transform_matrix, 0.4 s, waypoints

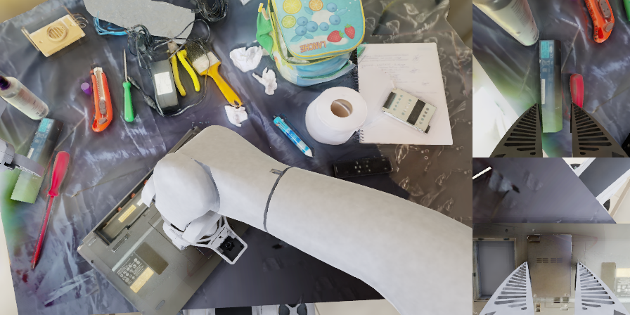R 441 76 57, 0 3 -100, -74 67 2, 86. L 573 449 58, -1 0 -100, -24 -97 0, 56. Camera 378 29 781, 28 -5 -96, -3 -100 4
right matrix: -0.668 -0.744 0.002 0.441 -0.743 0.668 0.030 0.076 -0.023 0.019 -1.000 0.057; gripper: 0.086
left matrix: 0.971 -0.239 -0.011 0.573 -0.240 -0.971 -0.001 0.449 -0.011 0.004 -1.000 0.058; gripper: 0.056

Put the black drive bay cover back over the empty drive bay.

right matrix: -0.670 -0.742 0.009 0.446 -0.742 0.670 0.024 0.072 -0.024 0.009 -1.000 0.049; gripper: 0.088
left matrix: 0.971 -0.239 -0.011 0.573 -0.239 -0.971 -0.002 0.448 -0.011 0.005 -1.000 0.058; gripper: 0.057
